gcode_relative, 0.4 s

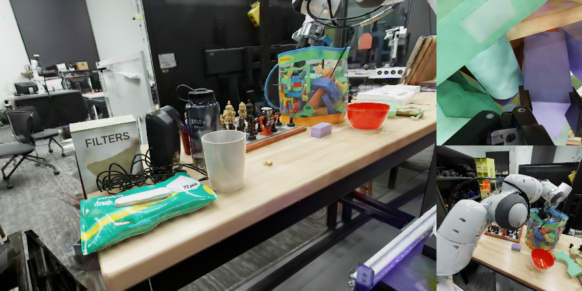R 666 -248 191, 8 40 -91, -53 79 30, 32. Camera -64 609 271, 81 -49 -32, -54 -84 -8

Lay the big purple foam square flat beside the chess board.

G91 G1 X-5.3 Y-10.6 Z43.4 A0.2 B-2.4 C-1.8 S0.0
